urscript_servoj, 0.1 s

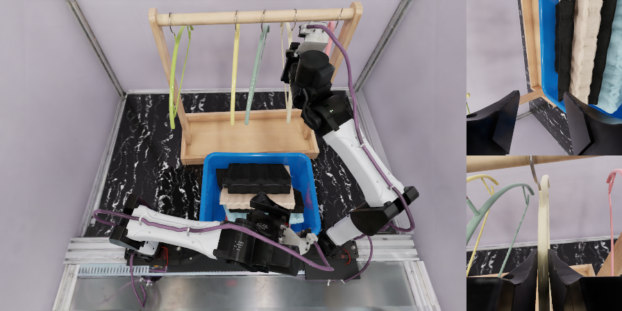R joints 33 89 107 -21 34 6, 417 -139 480, 100 -1 -3, -1 -100 -8, 11. L joints -103 98 100 -67 -55 15, 65 -55 288, 75 -42 -51, -56 3 -83, 55. Camera -165 22 957, 50 0 -87, -1 -100 -1
servoj([0.5783, 1.5533, 1.8726, -0.3676, 0.5923, 0.1057]) # right
rq_move(222) # right
servoj([-1.8005, 1.7115, 1.7471, -1.1743, -0.9570, 0.2597]) # left
rq_move(96) # left

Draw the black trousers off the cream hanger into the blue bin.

servoj([0.5807, 1.5495, 1.8693, -0.3597, 0.5965, 0.1089]) # right
rq_move(255) # right
servoj([-1.7993, 1.7140, 1.7497, -1.1913, -0.9786, 0.2523]) # left
rq_move(97) # left
